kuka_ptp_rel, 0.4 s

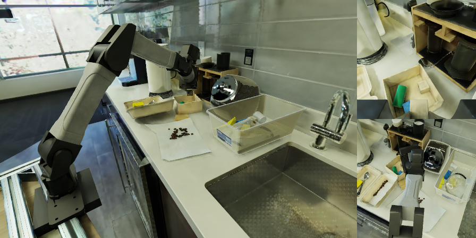R joints 15 134 107 -6 -28 -13, 579 229 138, 60 64 -48, 71 -70 -6, 27. Camera 73 -462 418, 47 76 -45, 83 -56 -6

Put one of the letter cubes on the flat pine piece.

PTP_REL {A1 -2.20, A2 4.06, A3 -3.59, A4 0.29, A5 -6.73, A6 -4.61}
GRIP(0.0)
